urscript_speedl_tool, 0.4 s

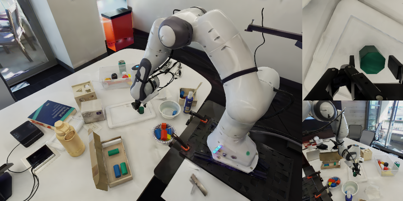R -68 856 752, 3 100 -3, -70 0 -71, 59. Camera 904, 0 72 70, 100 0 0

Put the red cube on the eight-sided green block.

speedl(in_tool([0.060, -0.007, -0.103, -0.05, 0.02, 0.18]), a=5)
rq_move(85)
